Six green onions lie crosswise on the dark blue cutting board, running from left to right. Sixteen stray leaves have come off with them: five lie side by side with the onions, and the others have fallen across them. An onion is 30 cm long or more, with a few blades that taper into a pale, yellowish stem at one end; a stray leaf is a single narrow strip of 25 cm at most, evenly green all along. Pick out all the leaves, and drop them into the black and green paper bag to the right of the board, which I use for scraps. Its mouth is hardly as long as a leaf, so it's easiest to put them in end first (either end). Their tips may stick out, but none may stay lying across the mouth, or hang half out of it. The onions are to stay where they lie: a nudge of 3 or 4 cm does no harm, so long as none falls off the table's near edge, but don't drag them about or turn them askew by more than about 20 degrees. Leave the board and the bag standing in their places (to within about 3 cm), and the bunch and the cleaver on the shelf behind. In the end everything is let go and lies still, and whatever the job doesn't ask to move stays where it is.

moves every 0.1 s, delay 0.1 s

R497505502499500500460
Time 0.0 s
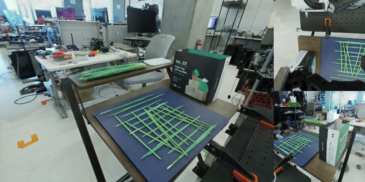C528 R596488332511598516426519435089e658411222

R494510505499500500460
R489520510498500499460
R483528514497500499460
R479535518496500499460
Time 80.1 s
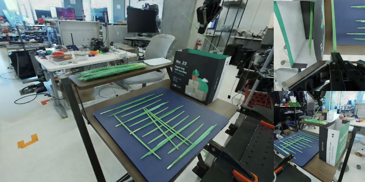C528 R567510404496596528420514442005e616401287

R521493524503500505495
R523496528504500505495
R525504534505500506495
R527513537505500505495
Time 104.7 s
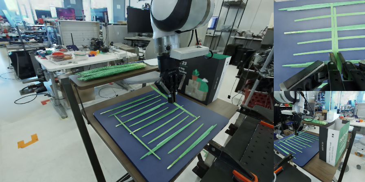C528 R536565358518596480418504443011e584424303

R536437527512499508490
R535442528512499509490
R534446529513498510490
R533449530513497510490
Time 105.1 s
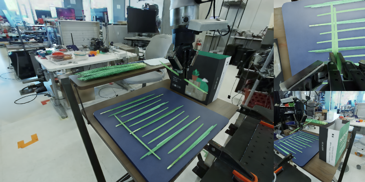C528 R546544371513599492417507445011e596412297

R533452530513497509490
R532454530513497509490
R531457531513497509490
R530459531513497509490
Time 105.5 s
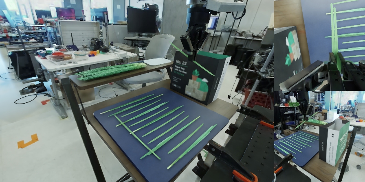C528 R554532381508600503416508446011e605406292

R530462532512496508490
R530464532512496508490
R529468532512496507490
R529471531511496507490
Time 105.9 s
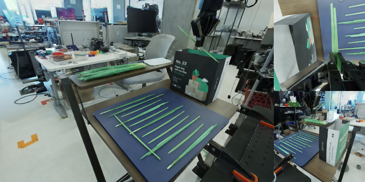C528 R563521392501599514416509447011e612403289

R522480522509496505490
R522483523509497505490
R522485525509497505490
R516489519507497505490
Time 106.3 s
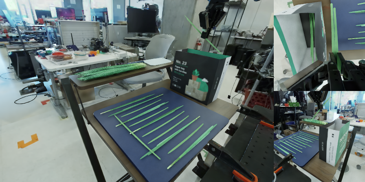C528 R570514401498598522415510448011e615401288

R520492522507497505490
R521494527508497506490
R522503531509497506490
R524513534509497506490
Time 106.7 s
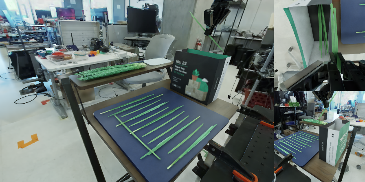C528 R576512409495596528415511448011e616402290

R520528529509497505490
R515535524508498505490
R509533517507498504490
R504529511507498503490
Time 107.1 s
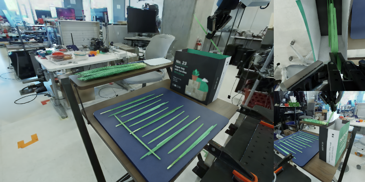C528 R582518416492594534415511448011e615404294

R501524508506498503490
R501519505506498503490
R502515504505498503490
R503512504505498503490
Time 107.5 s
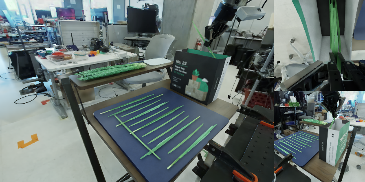C528 R582526418490592537415511448011e613407299

R503510503505498502490
R503509503505498502490
R503510502504499502490
R503508502504499502490
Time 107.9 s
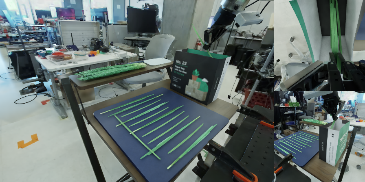C528 R582529419489592538415511448011e612408301

R503507502504499502490
R503506502504499502490
R504504502504499501490
R504502501504499501490
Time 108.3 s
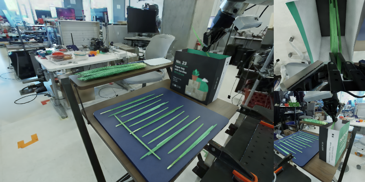C528 R582531419488592539415511449011e612409302

R504501501503498501490
R504500501503498501490
R504499501503499501490
R504499501503499501490
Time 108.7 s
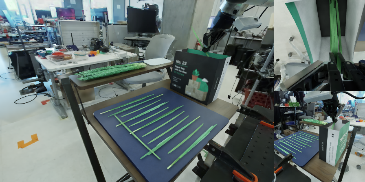C528 R583531419488591539415511448011e612409302

R503500500503499501490
hold
hold
hold
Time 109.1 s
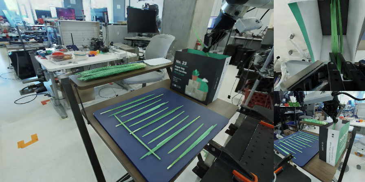C528 R583532419487590541415512448011e613409303

R499498500
R499498500
R500498500
R500498500
R500498500
R500498500
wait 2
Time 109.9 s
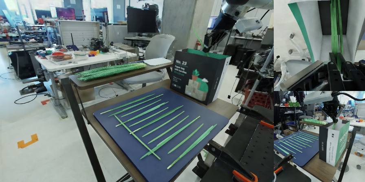C528 R583532419487590542416512448011e613409303

hold
hold
hold
hold
R500499499499500500514
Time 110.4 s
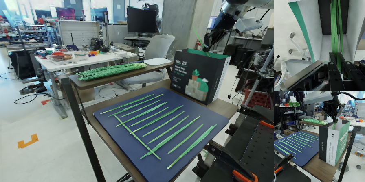C528 R583531420487590542416512448011e613409302

R500498499499500500512
R496492495498500499512
R491485490497500499500
R483483481495500498500
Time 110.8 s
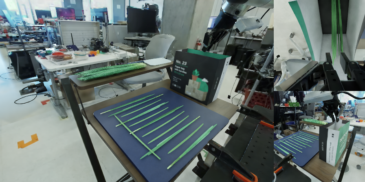C528 R583530419487590542416512448023e613408302

R476482473494500497500
R472488466493500496500
R470494461492501495500
R471501459492501495500
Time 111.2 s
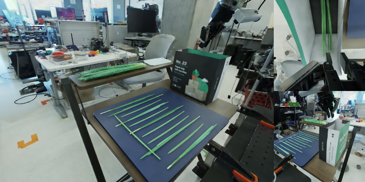C528 R575526413487592537417511445023e612406297

R472505460492501495500
R473509461491501494500
R474511462491501494500
R474512464491502493500
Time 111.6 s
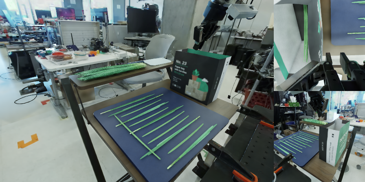C528 R564527402490595529418509443023e611404292

R474512465492502493500
R473513467492501493500
R472514468492501493500
R472515470492501492500
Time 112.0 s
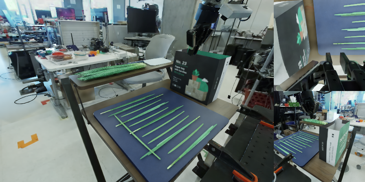C528 R555531390494598520419507442023e608404291

R471517472492501492500
R470520475492501492500
R470523476492501491500
R469525477492502491500
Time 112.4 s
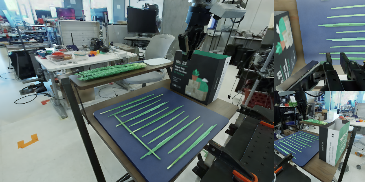C528 R545535377498599510420505440023e604405290

R468526476491502491500
R467526476491502492500
R467527476491502492500
R467527476491502493500
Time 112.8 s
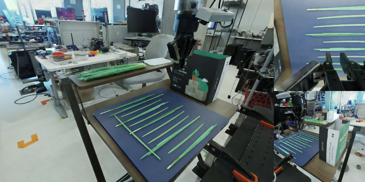C528 R538540369504600502421504438023e599408292

R467528476491502492500
R467529476492502492500
R466529476492503492500
R466531476492503492500
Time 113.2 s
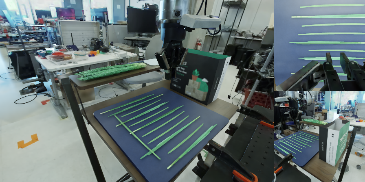C528 R529546359509599493422503437023e592412294

R467531476492502492500
R467532477492502493500
R467533477492502493500
R468534477493503493500
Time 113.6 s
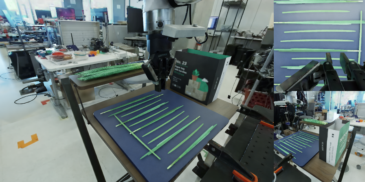C528 R520553350513598485423500436023e585418296

R468535477493503492500
R469537478494502492500
R469538478494502492500
R470540479494502492500
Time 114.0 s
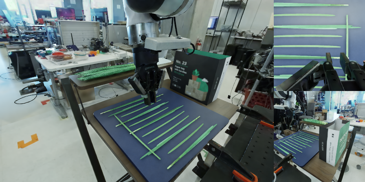C528 R511562340517596477424498435023e577427298

R472542480494502493500
R476544485496503494500
R481544490498503494500
R487535495500503495500
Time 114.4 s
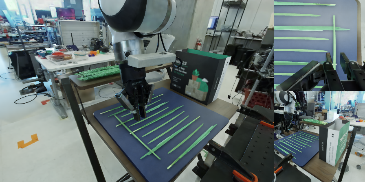C528 R504571334520594472424496435023e571435300

R492531499501503495500
R495527501501503496500
R496525503501503496500
R497521503501503497500
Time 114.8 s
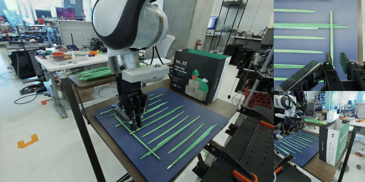C528 R502579332522593470424497435023e568442301

R497521503502503497500
R498519503502503497500
R498519503502503497500
R497518504502503498500
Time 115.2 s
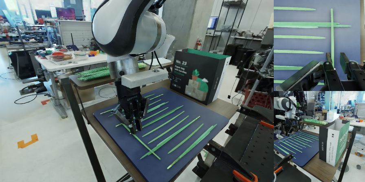C528 R503582332522593470424497435023e567445302

R497519504502503498500
R497519504502503498500
R497518504503503498500
R497517504503503498500
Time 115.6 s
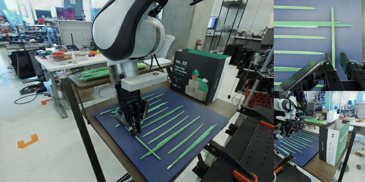C528 R503584332523593470424497435023e566446302

R497514504503503498500
R497513504503503498500
R497512504503503498500
R497511504503503498500
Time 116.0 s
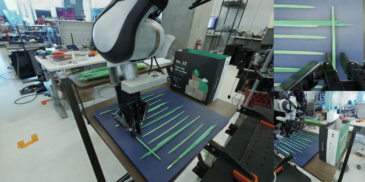C528 R503585332523593470424497436023e566447302

R497510504502502498500
R498508503
R499505503
R501501503
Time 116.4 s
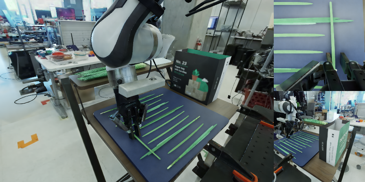C528 R501588332522593470422499438023e565449303

R502499503
R504499502
R504499502
R504499501
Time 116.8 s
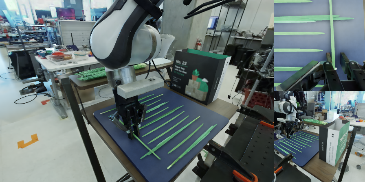C528 R501588333523593471422499438023e565450303

R503499500
R503499500
R503499500
R503499500
R503499499
R503499499
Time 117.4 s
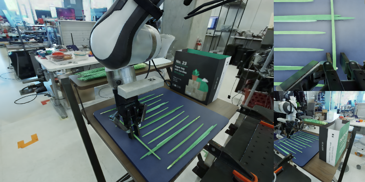C528 R501588333523593471422500437023e565450303

R502499499
R502499498
R501499498
R500499498
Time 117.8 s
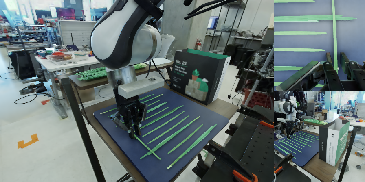C528 R502588334524593471422500437023e565450303

R500499498
R500499498
R500499498500500501477
R500498498500500501477
R500499498500500501481
R500499499500500501491
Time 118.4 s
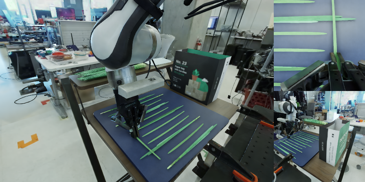C528 R502588333524593471422500437005e565450302

R500494500500500501495
R501489500500500501495
R504476504501500501495
R507463509
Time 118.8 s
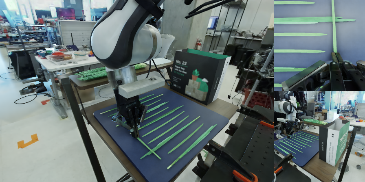C528 R502588333524593471422500437005e565449302

R516447518504500503495
R525435526505500503495
R533430531507501504495
R538430534508500505495
